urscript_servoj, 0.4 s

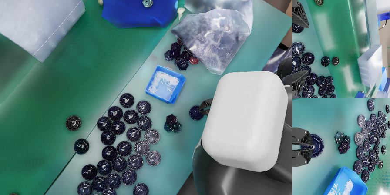R joints 68 -11 -3 -133 22 -1 41, 109 -110 27, 43 61 -67, 82 -58 0, 5. L joints 33 7 60 -140 1 45 -78, 259 439 202, 74 -33 -59, -38 -92 3, 92. Camera 219 119 1098, 9 -13 -99, -81 -59 0
servoj([1.1946, -0.1992, -0.0483, -2.3149, 0.3926, -0.0150, 0.7131]) # right
rq_move(242) # right
servoj([0.5844, 0.1215, 1.0524, -2.4439, 0.0136, 0.7843, -1.3595]) # left
rq_move(0) # left

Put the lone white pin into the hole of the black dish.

servoj([1.1429, -0.2142, -0.0422, -2.3167, 0.4247, -0.0548, 0.7616]) # right
rq_move(236) # right
